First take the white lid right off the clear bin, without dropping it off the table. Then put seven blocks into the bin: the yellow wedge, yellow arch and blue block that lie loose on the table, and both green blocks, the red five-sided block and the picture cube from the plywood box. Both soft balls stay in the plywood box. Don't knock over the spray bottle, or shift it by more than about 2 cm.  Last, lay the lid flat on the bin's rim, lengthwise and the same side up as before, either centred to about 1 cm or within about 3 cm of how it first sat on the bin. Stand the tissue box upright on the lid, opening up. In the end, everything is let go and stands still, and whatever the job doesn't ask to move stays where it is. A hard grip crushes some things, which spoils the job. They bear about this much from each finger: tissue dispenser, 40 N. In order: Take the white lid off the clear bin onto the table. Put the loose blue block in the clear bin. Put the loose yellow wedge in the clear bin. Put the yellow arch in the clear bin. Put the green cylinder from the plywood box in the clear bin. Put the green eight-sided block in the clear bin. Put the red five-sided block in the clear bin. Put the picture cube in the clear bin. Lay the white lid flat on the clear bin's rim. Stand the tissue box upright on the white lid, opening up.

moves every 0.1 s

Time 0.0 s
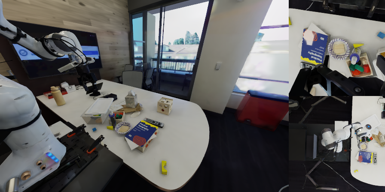C526 R410563397525595482411530535088e365455300

R499509509501498501472
R497518518501496503472
R495534534502492505474
R493547545502489508485
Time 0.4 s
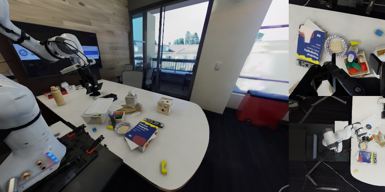C526 R409568402524596486409527532063e368454306

R492557555502487509495
R492562562502485510500
R493564566502485511500
R494565569502484511500
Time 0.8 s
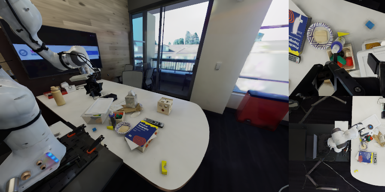C526 R405584417516598492404518520060e379452326

R495566570502484511500
R495566570503484511500
R495564568503485511500
R496561565503486510500
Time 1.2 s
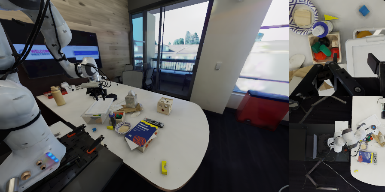C526 R402602435507600497400507506060e392458350

R499551555503488508500
R501541546502490506500
R503525532502493504500
R505513521502496501500
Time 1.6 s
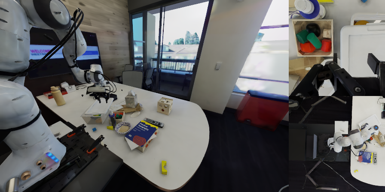C526 R401614446500600498400500499060e400467364

R506504513502497500500
R506499508
R505497505
R505498504
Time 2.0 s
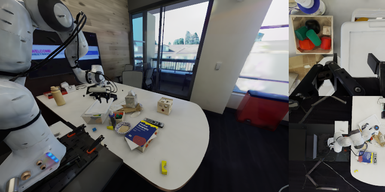C526 R401615448499600499400499497060e401468365

R505498503
R504499501
R503500500
R501500500
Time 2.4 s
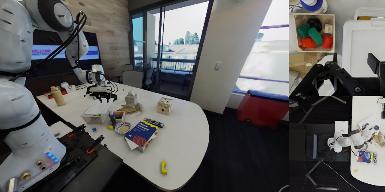C526 R402615448500600500400500496060e401468365

hold
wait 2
R499506513
R498511527
R497518539
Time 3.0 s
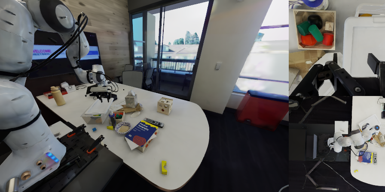C526 R403615452500600501400500495060e402470367

R496524546
R495528548
R496523535497501500500
R497524533497502499500
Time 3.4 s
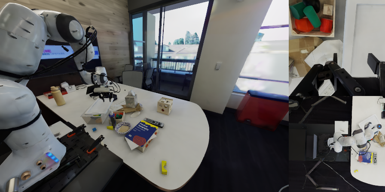C526 R402621464499600503400499494060e404478375

R498523530497502499500
R498523529497502499500
R497518522496502499500
R498519517496503499500
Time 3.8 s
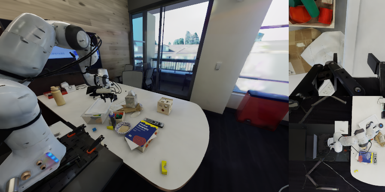C526 R402626471499600502400499493060e405485381

R498518512497503498500
R498518509497503498500
R498515507497502498500
R498513504497502499500
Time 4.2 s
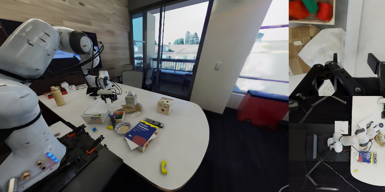C526 R402631474499600502400499493060e405489384

R498512502498503499500
R498512500498503498500
R498512499498503498500
R497511500498503498500
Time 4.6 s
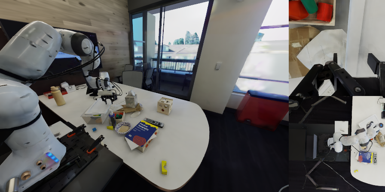C526 R402634473499600501400499493060e405491385

R497508501499503499500
R498505502
R498503502
R498502503
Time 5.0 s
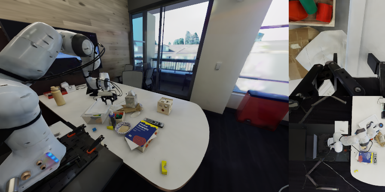C526 R402635473499600500400499493060e405492386

R498502502
R498502502
R498502501
hold
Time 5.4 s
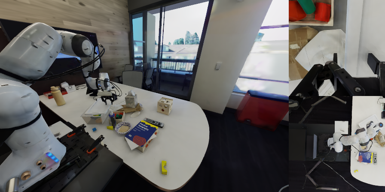C526 R401636474500600500400500495060e404492386

hold
hold
hold
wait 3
R500499499499499500460
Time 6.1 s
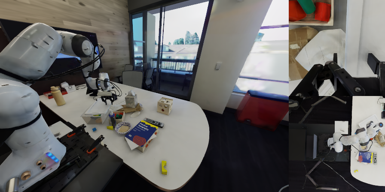C526 R401636474500600500400500496059e404493387

R500499499499499500460
R500499499499499500460
R500500499499500500460
R500500497499500500470
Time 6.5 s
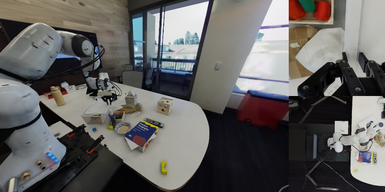C526 R401635475500600501400500496026e404492387

R500501497499500500480
R500502496499500500486
R500502496499500500486
R500502496499500500486
R500502496
R500501496
R500501496
R500501497
R500501497
R500501497
R500501497
R500501497
R500501497
R500501497
R500501497
R500501497
R500489497
R500476497
R487468500500501500490
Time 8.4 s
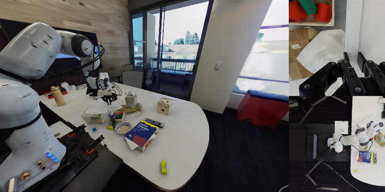C526 R401634474501600499400501495023e403492386

R473460505501502501490
R448464511502505501490
R428472514501508501490
R414480516501510501490
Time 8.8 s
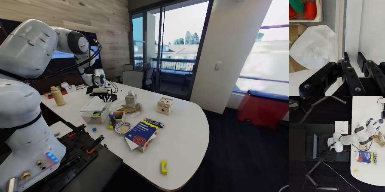C526 R388628476501600498400501499023e398489386

R408485520501511501490
R409486524502511501490
R413488528502512501490
R415492530502512501490
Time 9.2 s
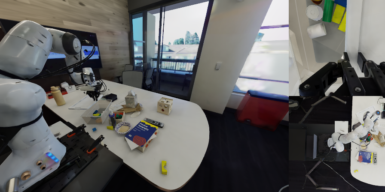C526 R361625480502600498400502508023e386490388

R416494531502512502490
R416503532502512502490
R417511532502513502490
R430534530502514502490
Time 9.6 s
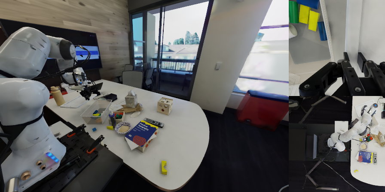C526 R336626484502600498402502519023e374498392

R442554528502514502490
R464571523502514502490
R481581521502513503490
R491572520502511503490
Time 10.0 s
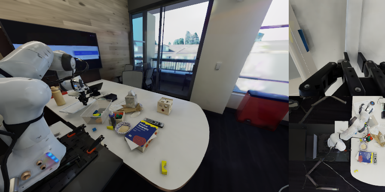C526 R326646485504600496405505529023e365514396

R493560522504510504490
R492540523505507504490
R489524522505505504490
R488515520505503504490
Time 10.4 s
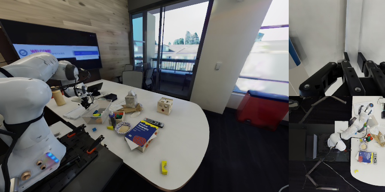C526 R327661486503600496406505534023e364528398

R489511519505503504490
R490506516504503503490
R492504514504503503490
R493501512503502503490
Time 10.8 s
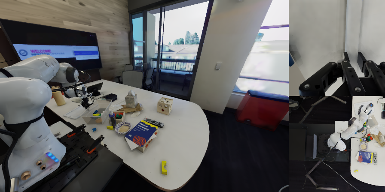C526 R326663488503600497406503535023e363532398

R494501511503502503490
R494501510503502503514
R494501509503502503514
R494501508502502503514
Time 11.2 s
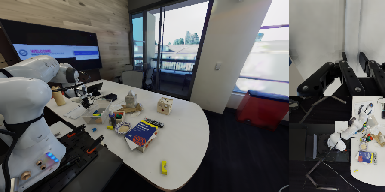C526 R325663489501600498407502536034e363533398

R496500507502501502506
R497499505
R499499503
hold
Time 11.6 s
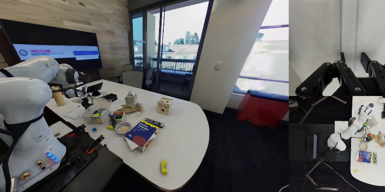C526 R324663491500600500407500537036e363534398

hold
hold
hold
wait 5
R500487499
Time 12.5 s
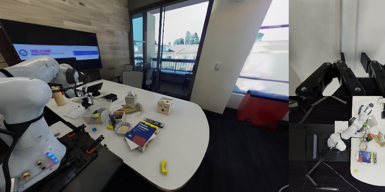C526 R324663491500600500407500537036e363533398

R500475499
R501456498500498500500
R501441495499497500500
R509427486498494499540
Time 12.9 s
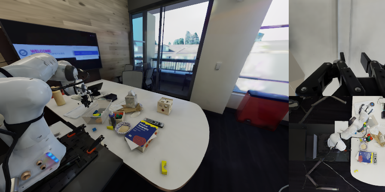C526 R323653495500600503406498535037e363527398

R517418477497492499540
R535422461495491499540
R549428447494491499540
R562439435494491499531
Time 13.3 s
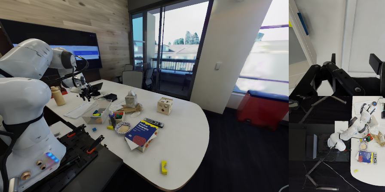C526 R331633492500600503404499527071e369507395

R567447428495491499522
R567452426497490500512
R565455426498490500500
R563455427499490500500
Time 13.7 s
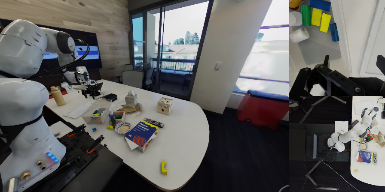C526 R352620478500600500402500520088e380486386

R561454429499490500500
R560453430499490500500
R559453432500490500500
R556455436500490500500
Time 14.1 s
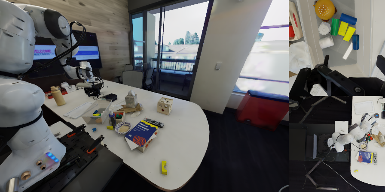C526 R371609463500600499401500511088e388471372

R553458439501491500500
R541465448501492499500
R531472456501493499500
R515482468501495499500
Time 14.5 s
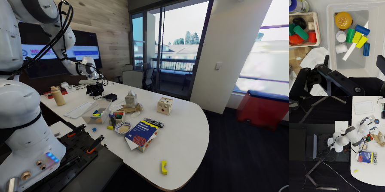C526 R386599452500600499400500505088e391462359

R504489478501496499500
R498494485500497499500
R496497490
R496498492
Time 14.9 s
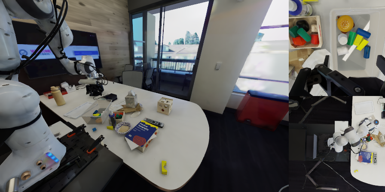C526 R386598449500600499400500504088e390460356

R497498493
R498497494
R500497495
R501498498
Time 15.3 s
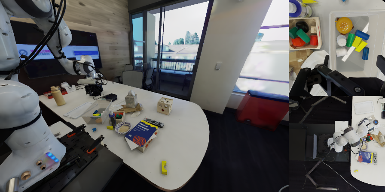C526 R385597447500600499400500503088e390460355

R502499499
hold
hold
hold
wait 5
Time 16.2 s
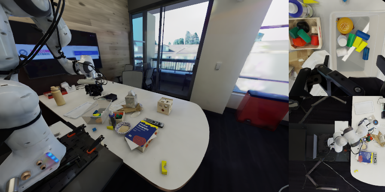C526 R386597447500600500400500502088e390459354

hold
hold
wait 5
R499509494500504501474
R499517486500507501474
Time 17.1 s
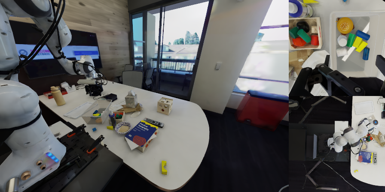C526 R386598447500600500400500503081e390459354

R498532471500514501476
R498543459500519500486
R498552449500523500500
R497556443500525500500
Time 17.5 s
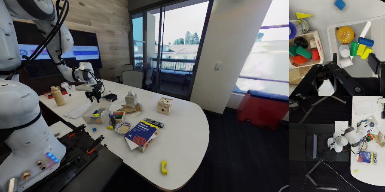C526 R386611436499600500402499520062e391461357

R496557441500526500500
R495557442500526500500
R495559445500525500500
R496561448500525500500
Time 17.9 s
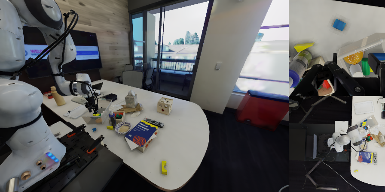C526 R384628419498600501410498543062e391466365

R497562457499525500500
R498563465499525500500
R500554478499522499500
R502546488499519499500
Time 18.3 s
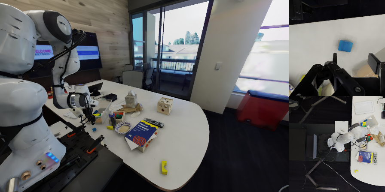C526 R383645408497600500422497562062e388477378

R504530497500513498500
R505517504500509498500
R505507506500506498500
R504502505500504498500
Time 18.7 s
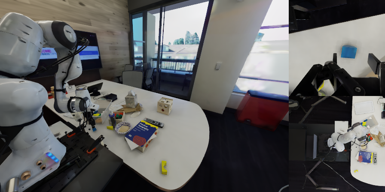C526 R383650407496600501426497567062e387483383

R504500504500503498500
R504500502500503498500
R503500502500502498500
hold
